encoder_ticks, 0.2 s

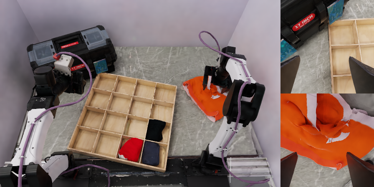R joints -14 111 89 -55 0 1, 373 -396 84, 21 -6 -98, -25 -97 0, 89. L joints 4 59 49 -16 19 9, 337 277 225, 87 -26 -42, -29 -96 0, 89. Camera -180 16 949, 52 -3 -85, -2 -100 2
1892,3312,3060,1419,2050,2059,89,2091,2722,2603,1867,2261,2149,89

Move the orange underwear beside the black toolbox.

1896,3317,3058,1416,2051,2050,89,2091,2722,2603,1867,2261,2149,89
